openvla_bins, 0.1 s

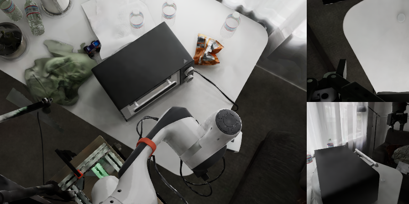R 153 151 1165, -9 30 95, -52 -82 21, 87. Camera 1488, 0 -19 -98

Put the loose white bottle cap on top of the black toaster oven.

119 126 146 129 128 128 254
